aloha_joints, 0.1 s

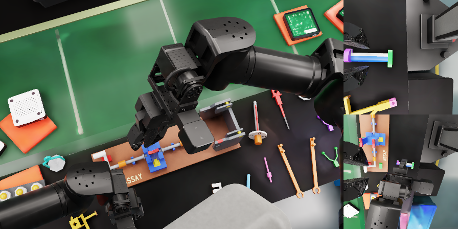R joints -75 -31 67 -103 -5 -27 87, 337 47 344, -21 42 -88, -6 90 44, 21. L joints -78 45 -120 -114 -24 -15 -65, 209 151 34, -26 7 -96, 5 100 6, 35. Camera 153 38 1142, 28 -9 -96, -32 -95 0
[-1.365, 0.793, -2.100, -1.986, -0.426, -0.265, -1.133, 0.38, -1.311, -0.538, 1.175, -1.805, -0.091, -0.477, 1.520, 0.23]

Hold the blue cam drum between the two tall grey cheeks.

[-1.353, 0.786, -2.104, -1.975, -0.434, -0.261, -1.124, 0.38, -1.311, -0.538, 1.175, -1.805, -0.091, -0.477, 1.520, 0.24]
